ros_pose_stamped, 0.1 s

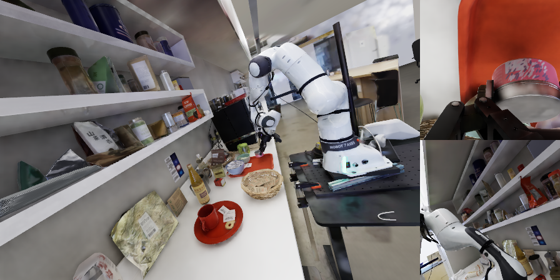R 385 -363 69, 58 4 -82, -8 100 0, 65. Camera 237 763 547, 41 -89 -20, -88 -32 -36
pose: {position: {x: 0.3851, y: -0.3627, z: 0.0692}, orientation: {x: -0.038, y: 0.952, z: 0.010, w: 0.303}}
gripper: {position: 0.0653}

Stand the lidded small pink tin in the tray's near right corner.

pose: {position: {x: 0.3847, y: -0.3621, z: 0.0686}, orientation: {x: -0.038, y: 0.952, z: 0.009, w: 0.303}}
gripper: {position: 0.0254}
